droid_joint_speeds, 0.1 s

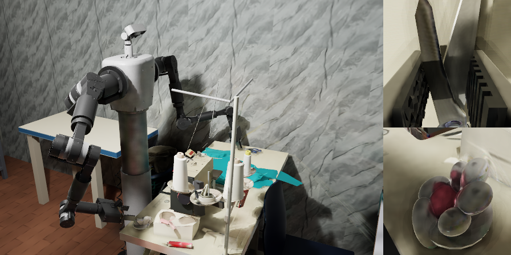R joints -47 32 106 84 -101 -85 -25, 223 -461 81, 61 67 -42, 74 -67 0, 79. L joints -104 -98 61 -93 2 84 -146, 502 594 20, 35 -4 -94, 9 100 0, 19. Camera 953 -1610 984, -33 88 -34, 94 35 0

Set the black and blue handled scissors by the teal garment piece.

[0.00, 0.00, 0.00, 0.00, 0.00, 0.00, 0.00, 0.00, 0.00, 0.00, 0.00, 0.00, 0.00, 0.00, 0.00, 1.00]
